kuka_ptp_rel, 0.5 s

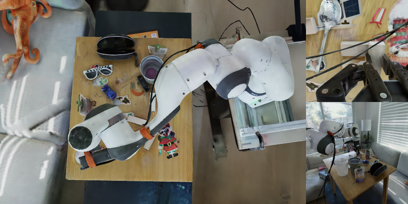R joints -4 42 29 -63 -28 99 105, 727 147 35, 2 -14 -99, 99 16 0, 24. Camera 528 294 1235, -3 -20 -98, -99 14 0

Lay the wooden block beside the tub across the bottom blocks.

PTP_REL {A1 -0.11, A2 0.00, A3 -0.15, A4 -0.61, A5 0.02, A6 0.62, A7 0.08}
GRIP(0.2)
